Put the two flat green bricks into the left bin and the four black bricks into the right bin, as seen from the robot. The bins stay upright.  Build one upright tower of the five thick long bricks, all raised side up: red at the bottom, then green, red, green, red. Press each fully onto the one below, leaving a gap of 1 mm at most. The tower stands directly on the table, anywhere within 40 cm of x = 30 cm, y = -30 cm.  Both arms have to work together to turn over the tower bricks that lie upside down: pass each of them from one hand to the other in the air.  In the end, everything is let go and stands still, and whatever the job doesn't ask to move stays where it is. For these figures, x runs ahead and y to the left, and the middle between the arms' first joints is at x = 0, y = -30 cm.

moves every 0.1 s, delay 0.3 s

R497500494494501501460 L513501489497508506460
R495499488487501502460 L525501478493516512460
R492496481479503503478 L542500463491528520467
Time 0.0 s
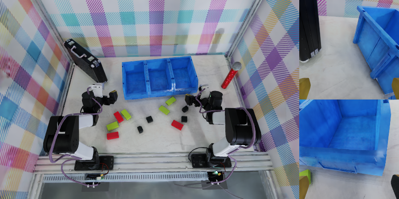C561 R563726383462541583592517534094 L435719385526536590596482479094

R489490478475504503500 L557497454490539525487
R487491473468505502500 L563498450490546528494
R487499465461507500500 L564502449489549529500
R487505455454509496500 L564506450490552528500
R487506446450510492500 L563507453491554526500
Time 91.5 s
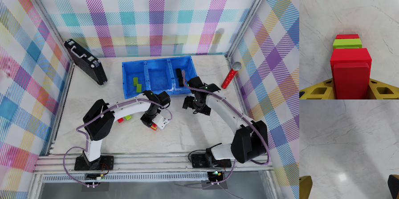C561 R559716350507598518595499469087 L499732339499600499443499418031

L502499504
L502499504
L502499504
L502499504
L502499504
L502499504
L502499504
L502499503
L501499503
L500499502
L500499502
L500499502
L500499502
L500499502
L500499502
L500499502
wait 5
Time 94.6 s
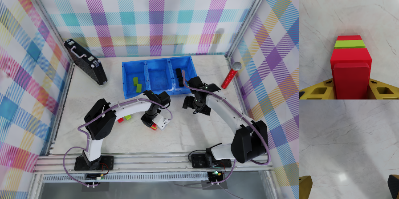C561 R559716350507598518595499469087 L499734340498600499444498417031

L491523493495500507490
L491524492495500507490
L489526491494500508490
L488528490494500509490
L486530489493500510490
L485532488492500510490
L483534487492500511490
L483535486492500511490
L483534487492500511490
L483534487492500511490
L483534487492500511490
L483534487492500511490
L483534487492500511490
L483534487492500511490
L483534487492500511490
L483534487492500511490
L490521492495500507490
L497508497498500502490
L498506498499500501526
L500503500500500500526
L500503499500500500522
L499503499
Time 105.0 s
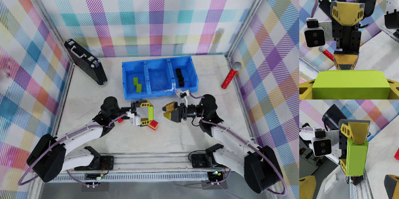C561 R513681330400501498499571570078 L502684332600505505500565424063

L501487495507502496490
L501486495507502496490
L501486495507502496490
L501486495507502496490
L501486495507502496490
L501487495507502496490
L501487496507502496490
L501488497506501496490
L500489497505501497490
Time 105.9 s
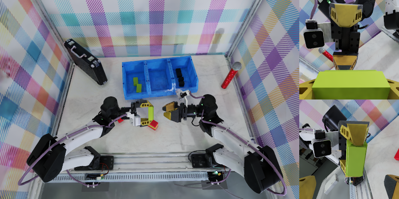C561 R513681331400500499499571570078 L502684332600505504500566425063

L500491498504501497490
L500492498504501498490
L500492498503500498490
L500492498503500498490
L500492498503500498490
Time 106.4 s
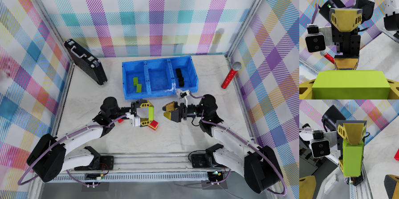C561 R513681331400500499499571570078 L503683331600503503500568427063

L500492499503500498490
L500492499503500498490
R488501498498500500500 L500492499503500498490
R475501497497500501500 L500492499503500498490
R466501498497500501500 L500492499503500498490
R465500504498503501500 L500492499503500498490
R471495509500505502500 L500492499503500498490
R475489511502505503500 L500493499503500498490
R484486512503505503500 L500494499
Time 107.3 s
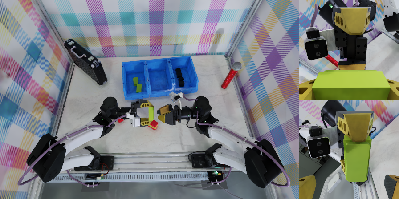C561 R506683327400501494497574567078 L503683331600503503500569427063

R491486510503504503500 L500495500
R496487508503503503500 L499496500
R497488506503501503500 L499497501
R497489505503501502500 L499497501
R497490505503500502500 L499498501
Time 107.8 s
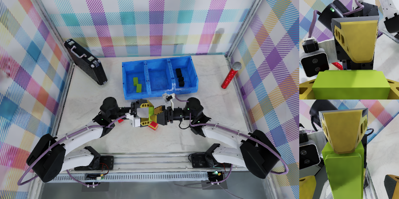C561 R499684328400502498500575566078 L503682331600502502501570429063

R497490505502500502500 L499498501
R497490504503500502500 L500498501
R497490504503500502500 L499498501
R497490504503500502500 L499498501
R497490504503500502500 L500498501
R497490504503500502500 L499498501
R498491503 L499498501
R499495502 L499498501
R500498501 L499498501
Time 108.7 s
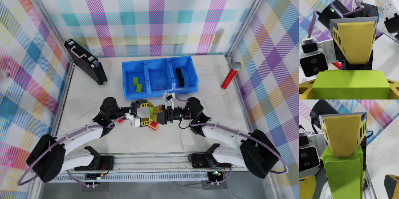C561 R498682329400500499500574567078 L503682331600501502501570429063

L500498501
L500498501
L500498501
L500498501
L500498501
L500498501
L500498501
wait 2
L500498501
R500500500500500500460
R500501500500500500460
R500501500500500500460
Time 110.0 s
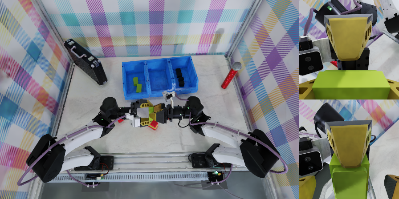C561 R498681329400499499499573568078 L503681331600501502501570429063

R500500500500500500461
R500500500500500500469
R500500500500500500470
R500500500500500500470
L500499500500500500528
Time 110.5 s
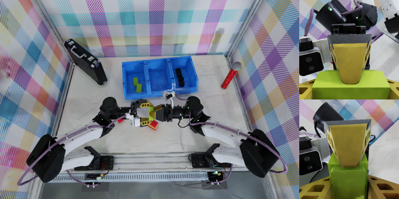C561 R498681329400499499499573568032 L503681331600501502501570429063

L500499500500500500528
L500499500500500500524
L499502500
L499504500
L499504500
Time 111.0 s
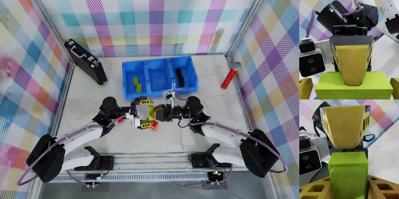C561 R498681329400500499499573568031 L503680331600501502501571430089

L485505499496499502500
L470506499494498502500
R510503501499502498490 L460515499479492506500
R521507502499504495490 L459531497463488511500
R519520504497507486490 L465543498449484514500
R512530504496510477490 L469554499440481516500
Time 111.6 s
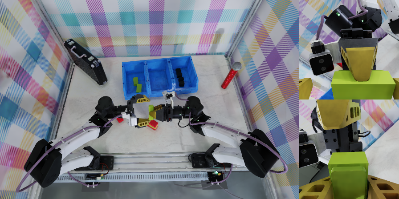C561 R498681330400499500499573568031 L498676331600498505505573431089

R502542505496511466490 L471561503435477517472
R499548510497513458490 L470561505434473517472
R500553510501510450490 L469554506436471516486
R504562511503507444490 L467550505439469515500
R508568510504502440490 L467550504440467515500
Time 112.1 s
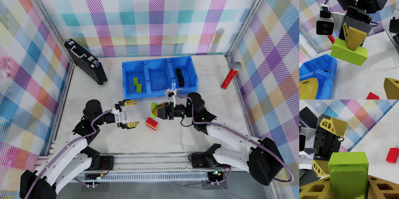C561 R501683333402516510519570569031 L485682330596514522516536408069

R514568506505497438490 L466550503442466515500
R518563503505492439490 L467549504444464515500
R522558500505488440490 L466548506445463515500
R525558496501486444490 L467549508446461515500
R527558493497485446490 L467547508448460516500
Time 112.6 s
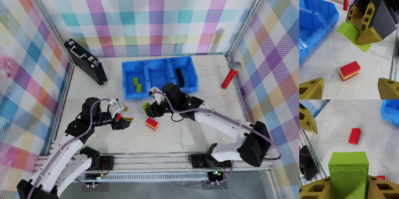C561 R493697341432571518556535575031 L473693334579548538552479417062

R529554490493489455490 L468544509451459516500
R529547487490492463490 L468542509454457517500
R529536485490495471490 L467541511457455519500
R524527486490497477490 L467539511459455521500
R521521486492498481490 L467538511462454524500
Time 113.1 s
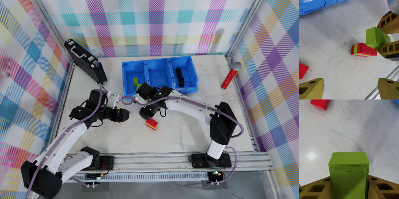C561 R493714343472595512555506583031 L465704340556577532582456463062

R520518485492498483490 L466539510464453526500
R519514485493498486490 L466545505469457526500
R518511486494499487490 L467549501473461526500
R518509486494499489490 L472552493479472521500
R517508486495499490490 L477550489484480517500
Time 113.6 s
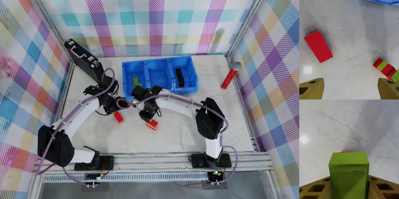C561 R495722343488599506553501585031 L457716352521597515592475531062

R517507486495499490490 L483542487489488512500
R517507486495499490490 L486541485491493509500
R517507486495499490490 L487533484491495507500
R517507487495499490490 L488526483491497507500
R517507487495499490490 L489520484492497506500
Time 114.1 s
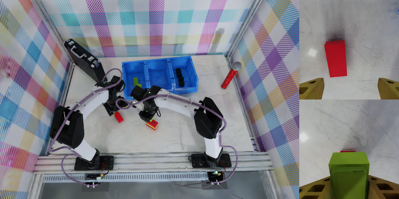C561 R495722343490599505553501585031 L453729354505600506584492554062

R515507488495500491490 L488519482491498506500
R514505490496500493490 L487519481490498507500
R513505490496500493490 L487519479490498507500
R513504490496500493490 L488519479490498507500
R513504491496500493490 L487519479490498507500
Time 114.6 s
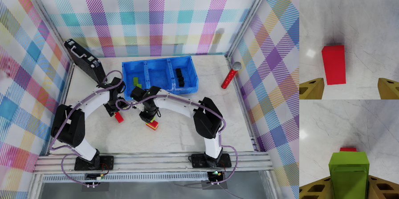C561 R496723342492600504552500585031 L453730355505600507583491555062

R513505491496500493490 L487519479490498507500
R513505491496500493490 L487520479489498507500
R513505490496500493490 L487519479489498507500
R513505490496500493490 L487519479489498506500
R513505490496500493490 L488519479490499506500
R513505491496500493490 L488519479490499506500
R513505491496500493490 L488519479489499507500
R512504491497500494490 L488519479489499507500
R510504492497500495490 L488519479489499506500
R510503493497500495490 L488519480490499506500
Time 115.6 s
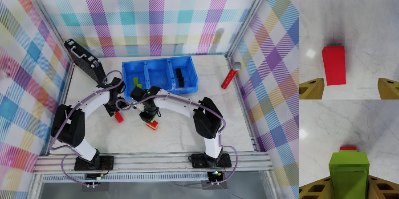C561 R496723342493600504552500585031 L453731355505600508583492556062

R510503493497500495490 L488519480490499506500
R510503493497500495490 L488519479489499506500
R509503493497500495490 L488519479489499507500
R509503493497500495490 L488519479489499507500
R508503494498500496490 L488519479489499506500
R507503495498500496490 L488519479490499506500
R506503495498500497490 L489519479490499506500
R506503495498500497490 L488519479489499506500
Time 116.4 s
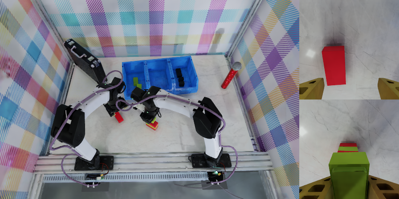C561 R497723341495600502552500585031 L453731355505600508583491556062

R506502495498500497490 L488518479489499506500
R506503495498500497490 L488518479489499507500
R507503494498501497490 L489518479490499506500
R508503493498502497490 L489518480490499506500
R508503492498503497490 L488518480490499506500
R509503491498504496490 L488518479489499506500
R510503490498504496490 L488518479489499506500
R511504490497505496490 L489518479490499506500
R512506491497505495490 L489518479490499506500
R513507491497504495490 L489518479490499506500
R513507491497504495490 L488518479489499507500
R513508491497503495490 L488518479489499507500
